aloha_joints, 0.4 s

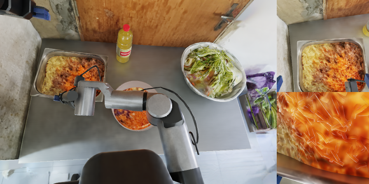R joints -96 -16 84 -75 -73 51 5, 409 195 79, 27 42 -87, -5 -89 -45, 100. L joints 23 164 39 -54 -31 -73 -94, 532 223 494, 56 -7 -82, -14 -99 -1, 101. Camera 145 -5 876, 36 -17 -92, -7 -98 16
[0.407, 2.862, 0.680, -0.943, -0.545, -1.266, -1.634, 1.00, -1.677, -0.288, 1.470, -1.303, -1.277, 0.885, 0.080, 0.99]

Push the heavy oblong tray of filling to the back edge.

[0.407, 2.862, 0.680, -0.943, -0.545, -1.266, -1.634, 1.00, -1.671, -0.293, 1.480, -1.233, -1.271, 0.851, -0.007, 1.00]
